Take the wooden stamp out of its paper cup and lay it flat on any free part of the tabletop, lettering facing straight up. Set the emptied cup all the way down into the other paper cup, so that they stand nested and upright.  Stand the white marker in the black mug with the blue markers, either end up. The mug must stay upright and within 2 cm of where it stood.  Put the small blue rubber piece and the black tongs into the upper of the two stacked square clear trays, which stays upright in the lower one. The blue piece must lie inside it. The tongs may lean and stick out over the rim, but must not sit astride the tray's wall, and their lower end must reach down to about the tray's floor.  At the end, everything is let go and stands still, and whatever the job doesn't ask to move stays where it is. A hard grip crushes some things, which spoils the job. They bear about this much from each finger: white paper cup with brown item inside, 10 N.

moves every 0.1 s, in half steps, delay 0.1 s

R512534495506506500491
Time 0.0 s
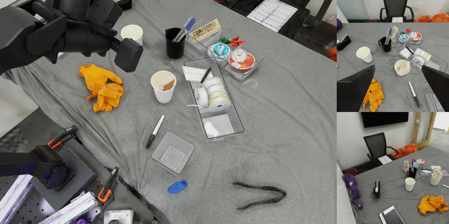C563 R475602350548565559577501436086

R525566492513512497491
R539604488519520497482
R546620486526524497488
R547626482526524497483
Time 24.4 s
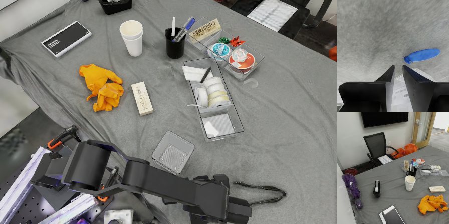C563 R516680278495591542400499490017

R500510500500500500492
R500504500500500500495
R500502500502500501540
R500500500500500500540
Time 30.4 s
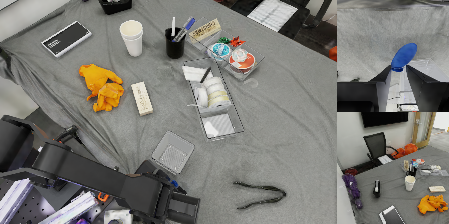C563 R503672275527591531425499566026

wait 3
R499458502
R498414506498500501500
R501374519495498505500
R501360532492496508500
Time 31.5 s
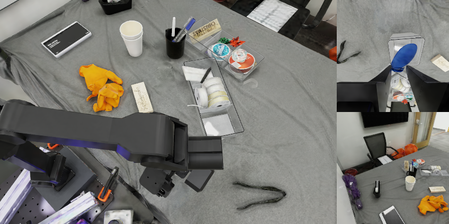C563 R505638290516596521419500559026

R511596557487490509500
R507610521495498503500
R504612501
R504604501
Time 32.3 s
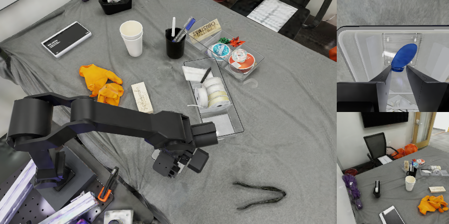C563 R506672300509599515416500554028

hold
R500500500500500500495
R500500500500500500505
hold
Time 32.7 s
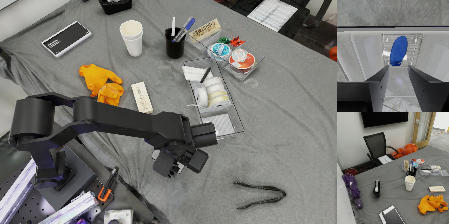C563 R506672300509599515416499554034

hold
R500464500
R498424499
R508392494498490493500
R514382487494482490500
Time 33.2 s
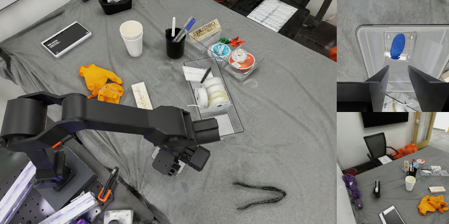C563 R506663300509599514416500554034

R546420469487452473514
R573466454480426461514
R587496448468412458517
R587500448461416460508
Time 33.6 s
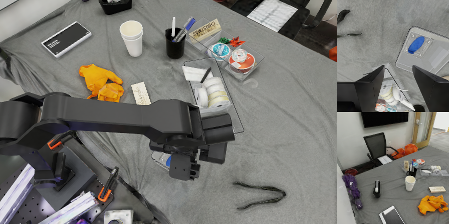C563 R517650293523597512404521518051

R585504449456418463517
R586506447453420462510
R585510449450420463515
R584514451448422464507
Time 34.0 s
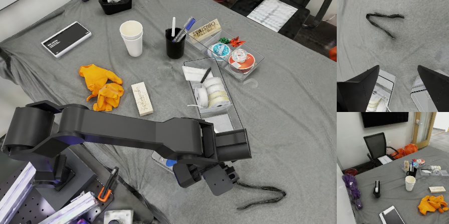C563 R534651283543590505420541455071

R583528451443424467511
R583534449439426466505
R580546452438430470507
R577552455437434472500
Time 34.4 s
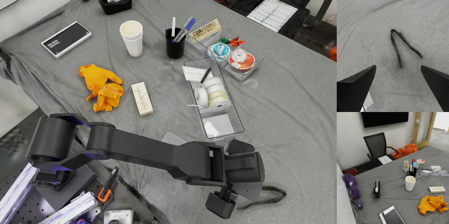C563 R551658272562579501466527410082

R559546467450450478500
R542536477463466483500
R522518489484484491500
R507506496495494496500
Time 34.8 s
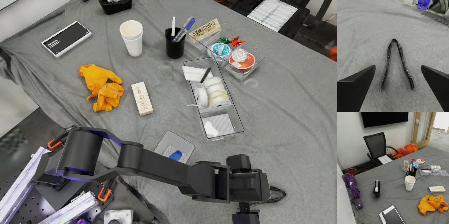C563 R562667266571570500500501400084

hold
hold
hold
hold
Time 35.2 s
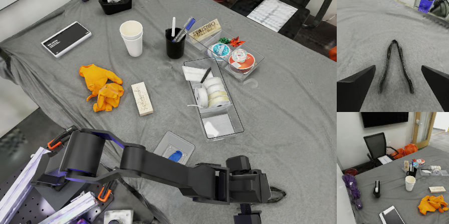C563 R562667266572569501501500400084

R507530504
R515560506
R515568504
R512556501
R507528498500500500460
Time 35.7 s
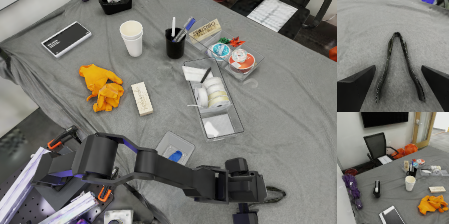C563 R564678267572569501502500400084

R502508499500500500460
R502498499500500500460
R502500501500500500460
R502498501498500499473
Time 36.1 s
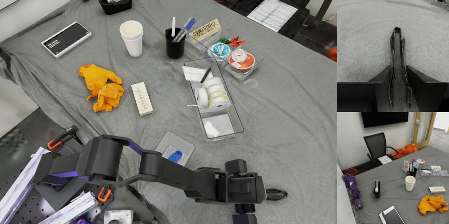C563 R565680267572569501502500400021

R500500500498500499487
R500500500500498500489
R500500500500500500489
R501498498500500500489
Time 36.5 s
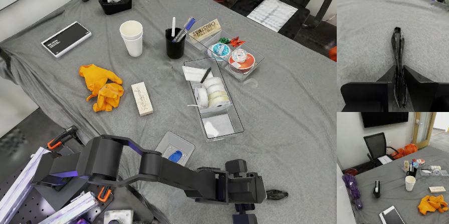C563 R565680267572569501502500400012

R496478501
R490454499
R490446499
R489456501
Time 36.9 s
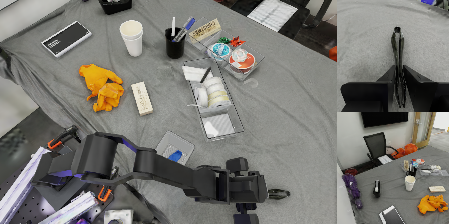C563 R564674267572569501502500400012

R494478500
R498492499
hold
hold
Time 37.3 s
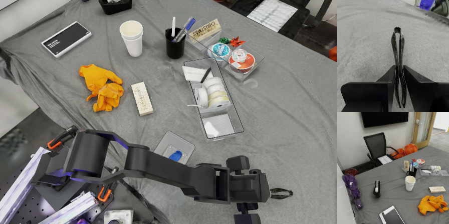C563 R563670267572569501502500400012

R467488514499498510490
R435472525501498519490
R402454537500496529490
R387442541499494533490
R377436544498490535490
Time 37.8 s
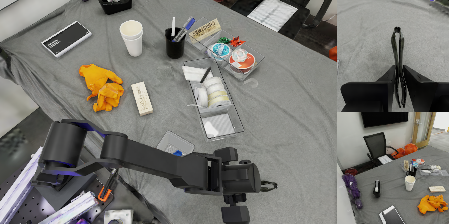C563 R549663272561579503504501400012

R375434544498490535490
R377428544497490534490
R377428544497490534490
R379428545497488534490
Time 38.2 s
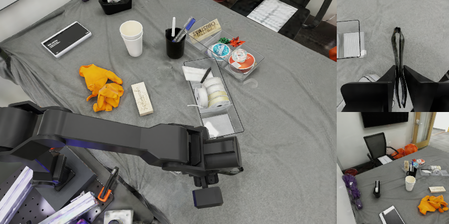C563 R525648281540592505511501401012

R377428544497488534490
R375436544495488534490
R370446547494488536490
R416514532493490540490
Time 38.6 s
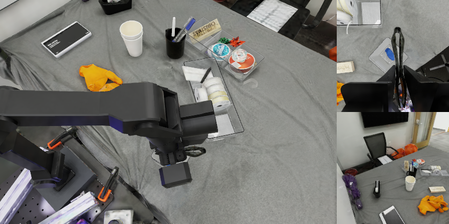C563 R500634290517599505520501402012

R466576517493494540490
R500596506494498538490
R512578503493500533490
R516560502493500523490
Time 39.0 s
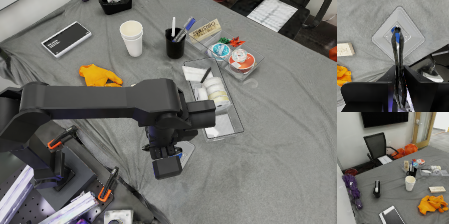C563 R493645294490600500523502403012

R512552501496500515490
R508528502498500508490
R504508501
hold
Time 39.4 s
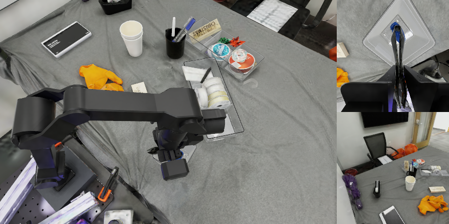C563 R494653294480598497523502403012

hold
hold
R500502500500500500540
R500502500500500500540
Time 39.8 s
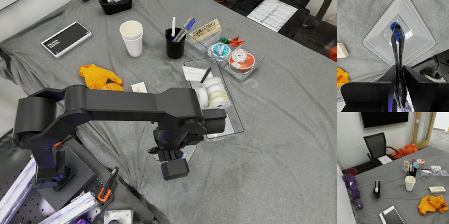C563 R494653294480598497523502403015

R500502500500500500540
R500500500500500500537
R500500500500500500518
R500498500500500500509
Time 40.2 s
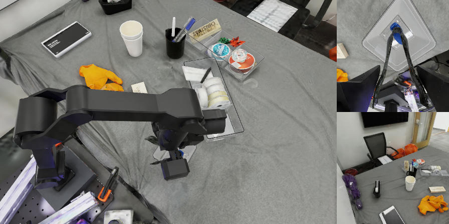C563 R495654294480598497523502403073

hold
hold
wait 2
R496474499502502486500
R492448498504504472500
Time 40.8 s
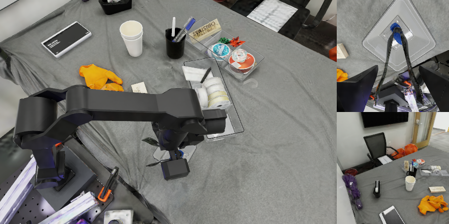C563 R494653294482598498523502403075

R488428497506506462500
R488420497508506458500
R490428497506506462500
R492442498504506470500
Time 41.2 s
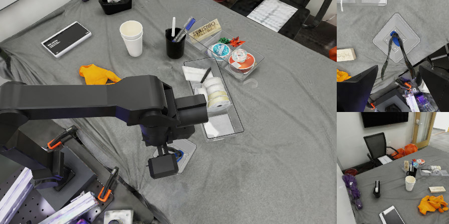C563 R493639294507600502520501402075

R494472498502504486500
R498492499
hold
hold
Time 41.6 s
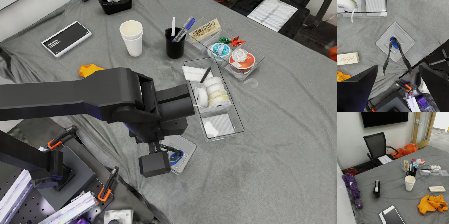C563 R492633294517599503518500402075

hold
hold
hold
hold
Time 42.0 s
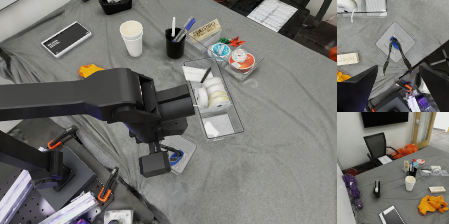C563 R492634294517599503518500402075

hold
hold
hold
hold
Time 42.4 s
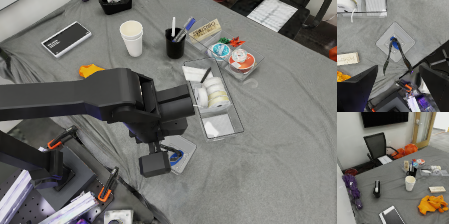C563 R492634294517599503518500402075

hold
hold
hold
hold
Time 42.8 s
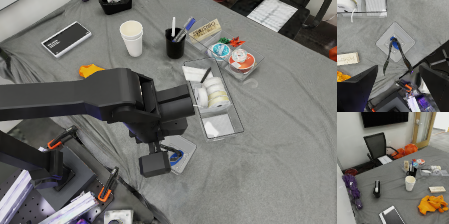C563 R492634294517599503518500402075

done
